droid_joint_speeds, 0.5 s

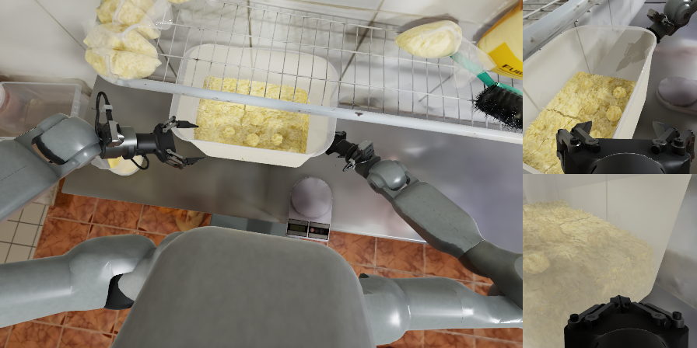R joints 33 8 -97 114 69 -1 -10, 484 -174 109, 57 64 -52, 76 -65 2, 0. L joints 46 50 -7 -135 -90 -6 35, 316 163 315, 35 -68 -65, -92 -38 -10, 88. Camera 124 -33 963, 20 3 -98, 15 -99 0

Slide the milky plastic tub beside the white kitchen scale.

[-0.08, 0.32, 0.03, 0.12, 0.14, -0.01, 0.41, 1.00, 0.05, -0.02, -0.08, -0.03, -0.02, 0.01, -0.06, 0.00]
